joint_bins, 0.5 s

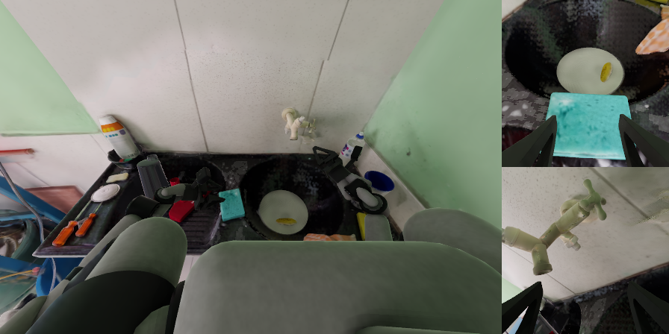R joints 28 14 22 -131 67 38 -22, 522 -205 205, 88 47 11, 37 -51 -77, 78. L joints 34 57 21 -132 24 8 -62, 401 167 102, 27 -84 -47, -95 -31 0, 56. Torso joints 682. Base. Camera 63 59 609, 69 -1 -73, 0 -100 1

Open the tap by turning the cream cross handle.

91 80 134 167 234 176 221 221 128 128 128 128 128 128 128 157 128 128 128 128
